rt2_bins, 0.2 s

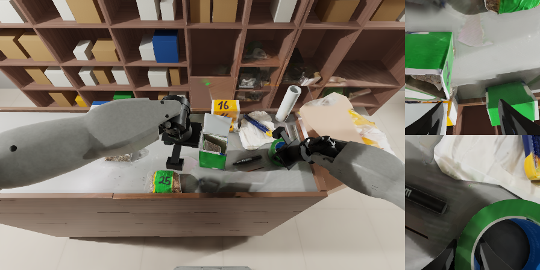R 529 -225 40, 38 32 -87, 64 -77 -1, 23. L 501 115 192, 29 -4 -96, 16 99 1, 56. Base. Camera 158 60 727, 56 0 -83, 0 -100 0

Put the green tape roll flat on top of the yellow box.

0 133 126 133 128 126 127 209 128 133 129 128 128 128 98 128 128 128
